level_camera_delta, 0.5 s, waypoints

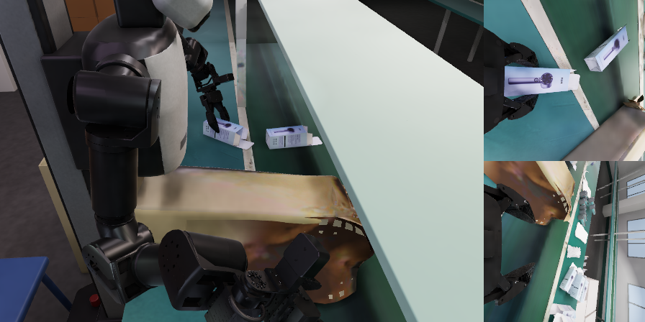R 175 601 380, 72 59 36, 44 1 -90, 92. L -82 787 1318, 32 83 -46, -54 -24 -81, 58. Camera 818, 0 58 81, 100 0 0

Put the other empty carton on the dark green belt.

L507453501500500500497
